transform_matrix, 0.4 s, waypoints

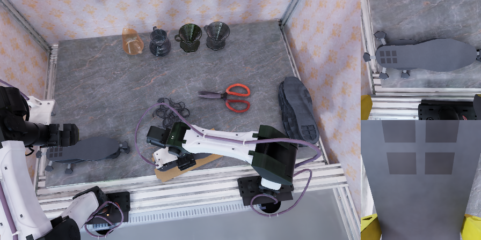R 143 -8 64, -1 -3 -100, 96 29 -1, 67. L 205 363 257, 22 7 -97, -4 -100 -8, 92. Camera -4 3 878, 33 -2 -94, -11 -99 -2
right matrix: -0.290 0.957 -0.006 0.143 0.957 0.289 -0.026 -0.008 -0.023 -0.013 -1.000 0.064; gripper: 0.067
left matrix: 0.974 -0.043 0.224 0.205 -0.059 -0.996 0.065 0.363 0.221 -0.077 -0.972 0.257; gripper: 0.092

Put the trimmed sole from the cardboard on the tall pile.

right matrix: -0.289 0.957 -0.004 0.143 0.957 0.289 -0.014 -0.009 -0.013 -0.008 -1.000 0.078; gripper: 0.026
left matrix: 0.974 -0.043 0.223 0.205 -0.059 -0.996 0.065 0.363 0.220 -0.076 -0.973 0.257; gripper: 0.093
